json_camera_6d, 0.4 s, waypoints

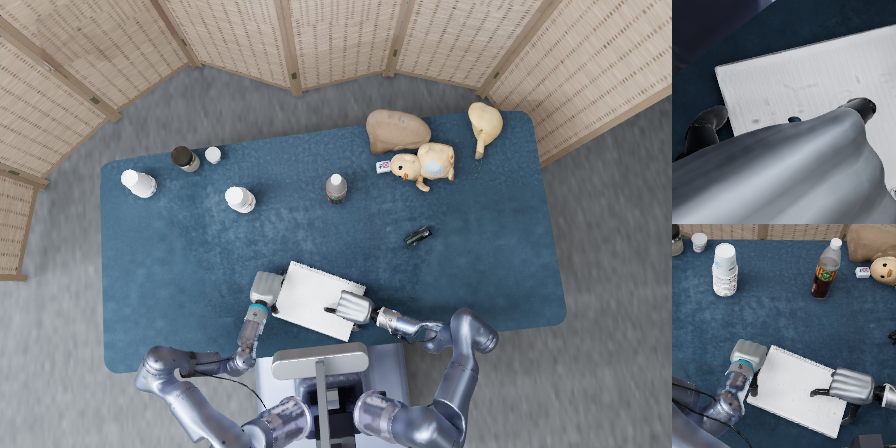R 21 287 1362, -40 40 83, -79 -61 -8, 98, tips 19 61 142, 25 144 151, -9 77 98, -18 85 79, -40 99 85. L -186 223 1365, 20 35 91, 11 -94 34, 99, tips -18 65 132, -10 154 141, 9 86 83, 29 82 78, 45 94 67. Camera 1411, 1 -15 -99
{"right": {"position": [0.021, 0.287, 1.362], "rotation": [-0.472, 0.682, -0.559, -0.788, -0.610, -0.080], "gripper": 0.098, "thumb": [0.019, 0.061, 0.142], "index": [0.025, 0.144, 0.151], "middle": [-0.009, 0.077, 0.098], "ring": [-0.018, 0.085, 0.079], "little": [-0.040, 0.099, 0.085]}, "left": {"position": [-0.186, 0.223, 1.365], "rotation": [-0.974, -0.035, 0.224, 0.111, -0.935, 0.336], "gripper": 0.099, "thumb": [-0.018, 0.065, 0.132], "index": [-0.010, 0.154, 0.141], "middle": [0.009, 0.086, 0.083], "ring": [0.029, 0.082, 0.078], "little": [0.045, 0.094, 0.067]}}

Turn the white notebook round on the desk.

{"right": {"position": [-0.019, 0.321, 1.356], "rotation": [-0.336, 0.747, -0.574, -0.876, -0.472, -0.101], "gripper": 0.098, "thumb": [0.019, 0.061, 0.142], "index": [0.025, 0.144, 0.151], "middle": [-0.009, 0.077, 0.098], "ring": [-0.018, 0.085, 0.079], "little": [-0.040, 0.099, 0.085]}, "left": {"position": [-0.178, 0.200, 1.367], "rotation": [-0.972, -0.053, 0.227, 0.129, -0.933, 0.336], "gripper": 0.098, "thumb": [-0.018, 0.065, 0.132], "index": [-0.010, 0.155, 0.141], "middle": [0.009, 0.086, 0.083], "ring": [0.029, 0.082, 0.078], "little": [0.045, 0.094, 0.067]}}
